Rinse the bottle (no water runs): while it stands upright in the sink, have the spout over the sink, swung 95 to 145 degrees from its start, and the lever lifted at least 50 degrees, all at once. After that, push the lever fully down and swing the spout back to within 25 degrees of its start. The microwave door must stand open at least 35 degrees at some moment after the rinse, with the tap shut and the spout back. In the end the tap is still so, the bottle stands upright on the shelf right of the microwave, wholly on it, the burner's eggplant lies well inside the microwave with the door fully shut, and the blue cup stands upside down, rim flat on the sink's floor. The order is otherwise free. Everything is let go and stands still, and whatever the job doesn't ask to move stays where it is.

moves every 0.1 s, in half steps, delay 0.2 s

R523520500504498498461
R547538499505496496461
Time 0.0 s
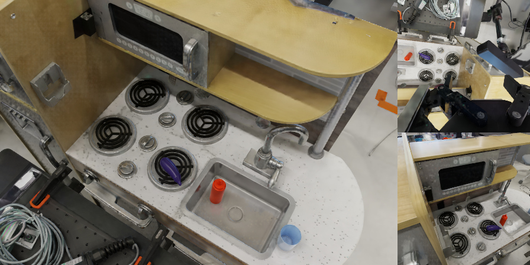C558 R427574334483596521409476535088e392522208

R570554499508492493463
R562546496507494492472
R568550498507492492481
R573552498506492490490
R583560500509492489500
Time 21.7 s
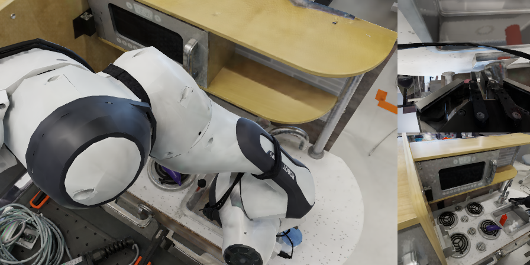C558 R550713352533560573413489548014e466576302

R489498498
R491498499
R491498499
R491498499
R492498498
R493498496
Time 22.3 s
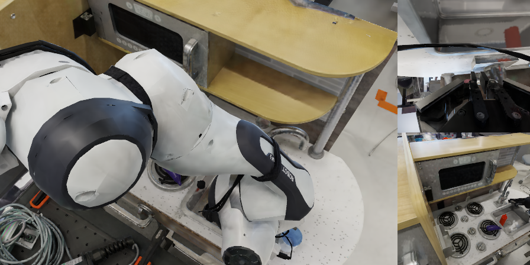C558 R549714352533560573413490547014e466577302

R495496497
R497494498
R497494501
R499494502
R499494502
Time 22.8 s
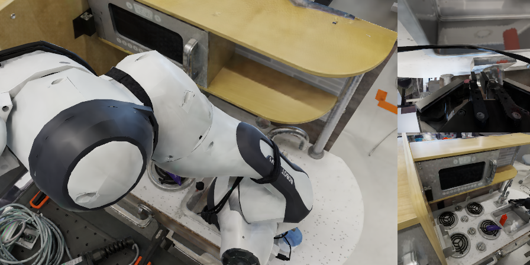C558 R549714352532560573412489547014e466576302

R500494500
R498496499
hold
hold
hold
hold
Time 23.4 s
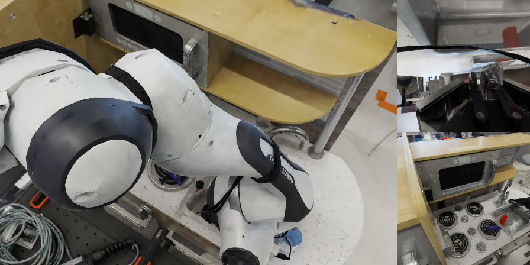C558 R549713352532560574412489547014e466575302

hold
R484496475
R471490451
R471488451
R467472442500500500535
R463458435498498499535
R469460450499498497533
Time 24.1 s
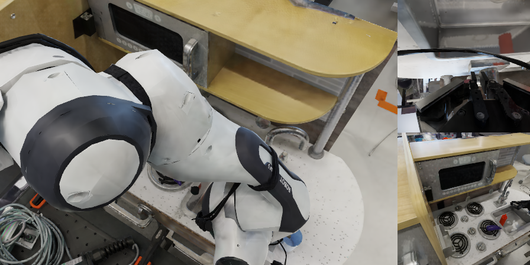C558 R545713346532560573412489547016e466572301

R465426457498494496524e467424497
R463396465497492494516e451402497
R459368472493488492508
R453350478492488491500
R450340483492486491500
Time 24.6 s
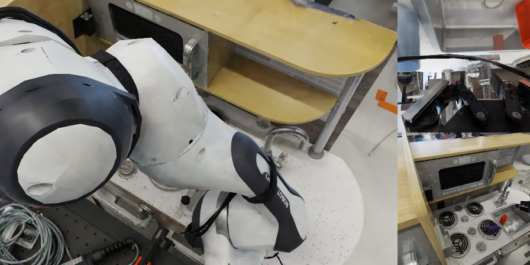C558 R539699337532561573410494544049e461557297

R449342480492488491500
R463386481492492493500
R475430483493498496500e450440483
R485472487494500499500e469474498
R493498489493500500500
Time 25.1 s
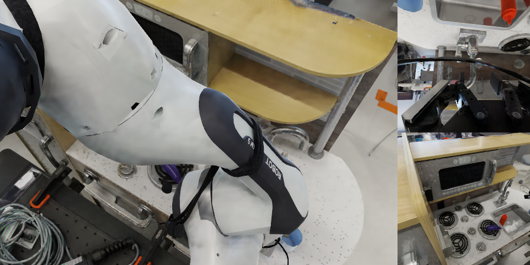C558 R533677336530560574408499538049e452541293

R499506495493500500500
R505504496493500500500
R509504496
R508504498
R508504502
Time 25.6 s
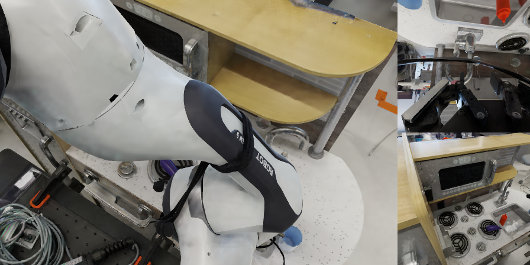C558 R531676335530562573407500538049e449538292

R508504502
R507504504
R507504504
R505504503
R503506502
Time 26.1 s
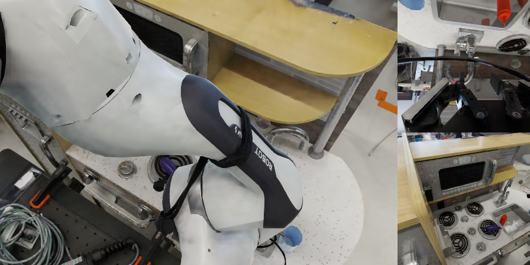C558 R532676335530563572408500538049e449538293

R502506501
hold
hold
hold
hold
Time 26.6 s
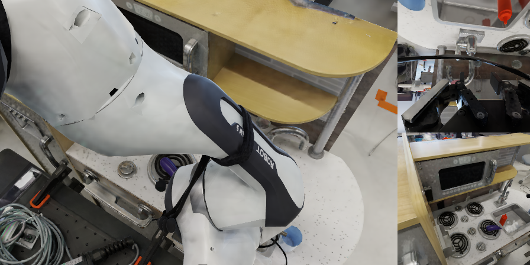C558 R532677335530563572408500538049e449539293

hold
R525498512503484499500
R553500524503468499500
R556500523503470499500
R574506524504466500500
R577514526504460500500
R561514522504466500500
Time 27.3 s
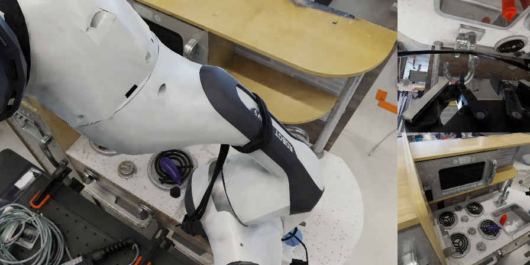C558 R538676338520564575403501525049e453543294

R571516525503462502500
R575516530505458503500
R563512527505466503500
R572512528505462503500
R575514530505456503500
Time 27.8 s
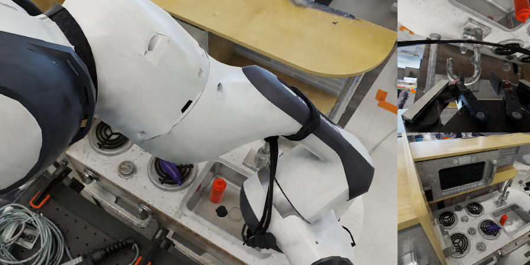C558 R550677343501564577400501501049e462554294

R562510524505464503500
R572514528505460503500
R575518534505456503500
R562514529505462503500
R543532541505470503500
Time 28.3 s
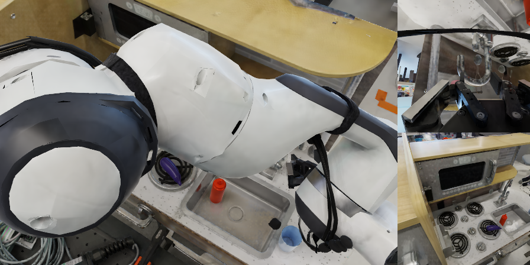C558 R561678348484564575402501479049e471569293

R519544550505478503500
R506546559505482503500
R500540556505484503500
R500528544505488503500
R504516530506492501500
